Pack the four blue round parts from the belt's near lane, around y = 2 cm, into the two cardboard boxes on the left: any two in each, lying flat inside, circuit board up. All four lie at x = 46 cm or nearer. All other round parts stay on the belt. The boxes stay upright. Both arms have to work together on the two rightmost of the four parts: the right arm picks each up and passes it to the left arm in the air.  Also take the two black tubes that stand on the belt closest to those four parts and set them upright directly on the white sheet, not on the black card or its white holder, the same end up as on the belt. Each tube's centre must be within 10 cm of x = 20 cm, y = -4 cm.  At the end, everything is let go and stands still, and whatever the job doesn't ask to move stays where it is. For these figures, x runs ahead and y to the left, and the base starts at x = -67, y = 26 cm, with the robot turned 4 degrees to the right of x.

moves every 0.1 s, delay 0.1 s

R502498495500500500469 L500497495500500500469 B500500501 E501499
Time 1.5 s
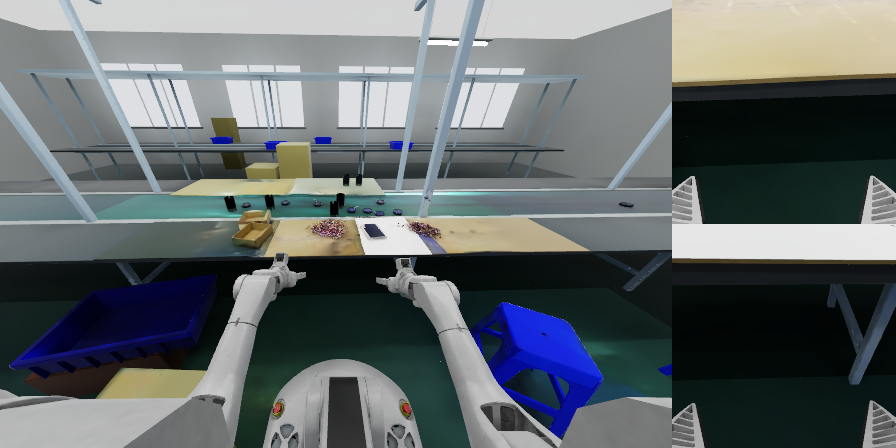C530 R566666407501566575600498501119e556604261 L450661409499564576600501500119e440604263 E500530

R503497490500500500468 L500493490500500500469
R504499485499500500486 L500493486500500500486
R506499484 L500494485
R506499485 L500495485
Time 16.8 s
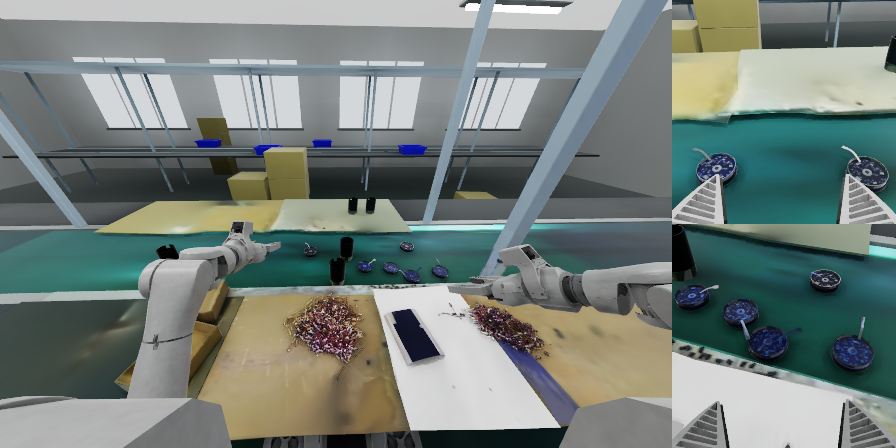C529 R603611361474569567593500537087e613585235 L437604403503546588600500496086e431597257 E500530

B512502500
B507502500
hold
hold
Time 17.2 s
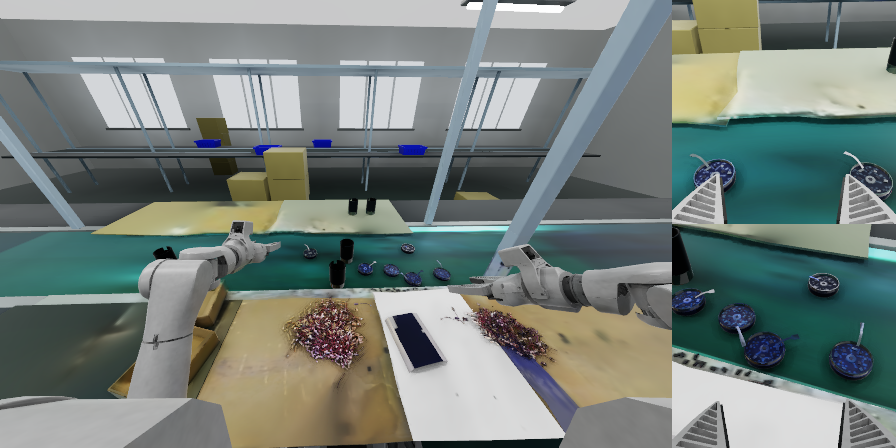C530 R600613352474569568593500536087e609586226 L434605395504546588600500495086e427598249 E500530

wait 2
L508500503500502499500e500499505
L531499512500506497500e501499514
L564498523500512495500e504497528
L592494529500518494500e506494541
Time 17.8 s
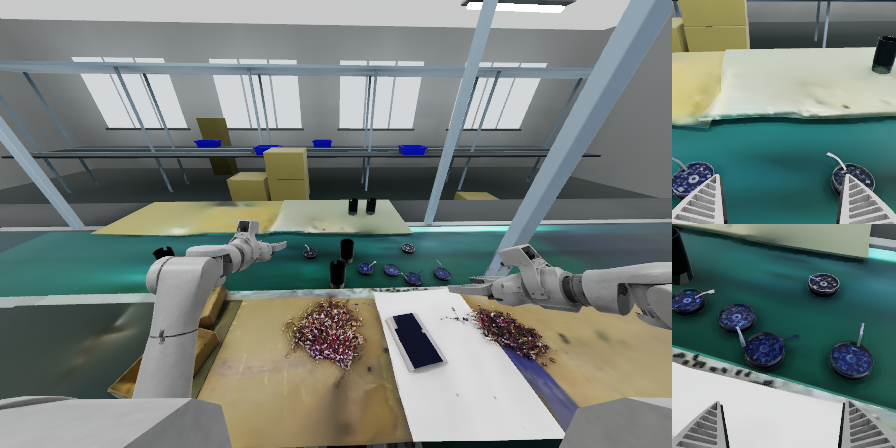C530 R600613352474569568593500536087e609586226 L444606398511547588599497489086e427598253 E500530

L616490530500523494500e508489551
L632487524499526495500e511484558
L640487513499528497500e513477563
L638489501498529500500e514470564
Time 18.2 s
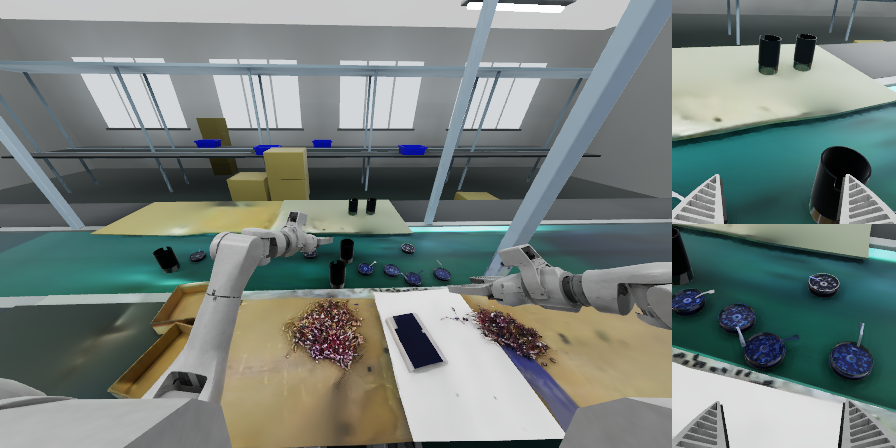C530 R600613352474569568593500536087e609586226 L494605406543548577589489456086e431593272 E500530

L628496488497529503500e515463563
L610503481497527506500e516458560
L586513478497524509500e516454554
L561522479497520512500e516451548
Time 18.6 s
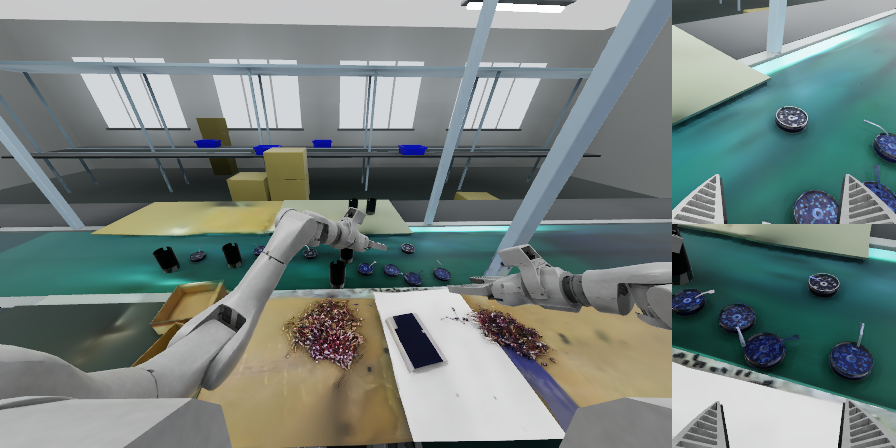C530 R600613352474569568593500536087e609586226 L546609397567555549565489424086e438579296 E500530

L536526486497515514500e515451541
L515527494497511515500e514453534
L500523502498508513500e512458527
L492517507499505511500e509465519
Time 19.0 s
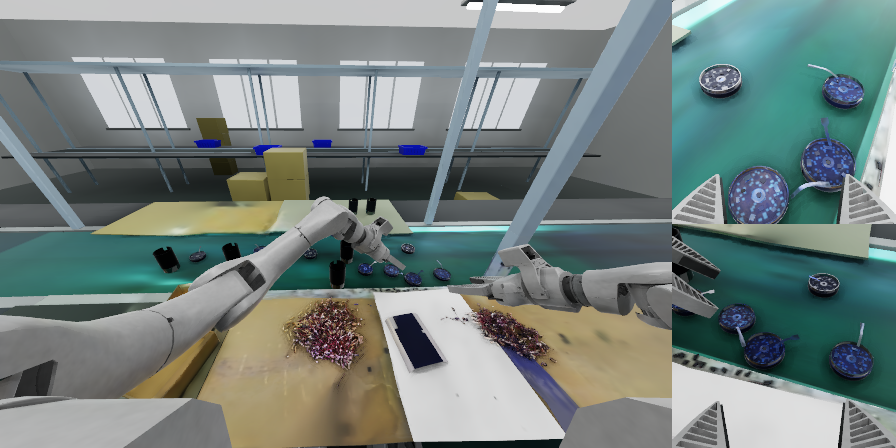C530 R600613352474569568593500536087e609586226 L559623389563571531548495413086e443562311 E500530

L489512509500502508500e506474513
L493504507501501505500e503484507
L496500506e501493503
L499498503
